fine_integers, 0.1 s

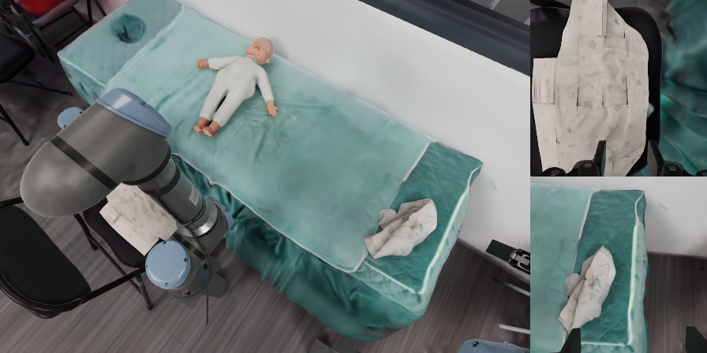R 375 -349 402, 45 1 -89, 3 -100 0, 87. L 174 728 13, 0 0 -100, 99 -17 0, 40. Camera 45 32 1004, 34 21 -92, 52 -86 0
37503,-34864,40248,-30528,-440,-7306,8745,17407,72847,1274,23971,20292,-61,3978

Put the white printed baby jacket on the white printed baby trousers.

37503,-34865,40248,-30527,-439,-7307,8754,15370,70946,10773,23955,20319,-53,3988
